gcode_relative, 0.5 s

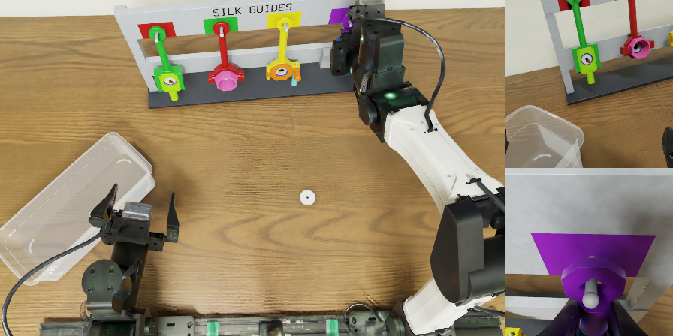R 539 -159 223, 89 6 -46, 7 -100 1, 17. L 244 229 169, 98 -12 -13, -14 -98 -16, 94. Camera 43 39 904, 32 -1 -95, -2 -100 0

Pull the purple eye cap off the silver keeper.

T1 G91 G1 X-10.5 Y0.8 Z2.4 A0.1 B0.0 C0.0 S0.0
T2 G91 G1 X7.4 Y-22.6 Z0.2 A-0.4 B1.2 C-4.9 S53.3
